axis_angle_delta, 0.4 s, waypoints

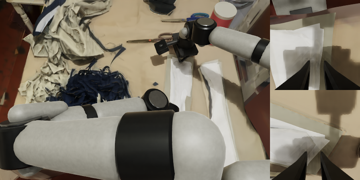R 524 9 24, 0 0 -100, 98 19 0, 20. L 182 98 26, -14 3 -99, 19 98 0, 21. Camera 7 222 755, 46 -4 -89, -4 -100 2

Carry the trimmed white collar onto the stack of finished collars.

right position: -0.1 0.0 -0.7; rotation: 0.51 -0.84 0.16 0.3; gripper: 2.2
left position: 0.0 0.0 -0.7; rotation: -0.02 -0.91 -0.42 0.4; gripper: 2.2
